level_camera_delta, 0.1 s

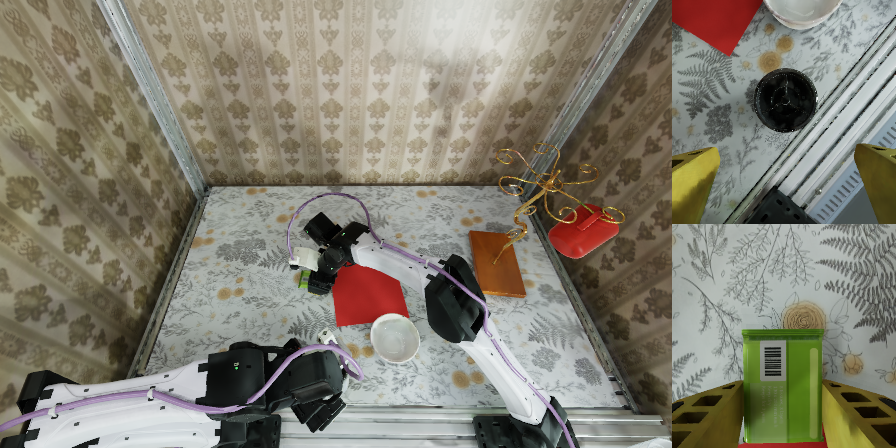R -69 772 428, -42 91 6, 12 -1 99, 47. L -43 655 147, 32 90 29, 64 1 -77, 92. Camera 811, -1 78 63, 100 1 0

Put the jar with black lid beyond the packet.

R498521493497501497490 L503496508504497494501
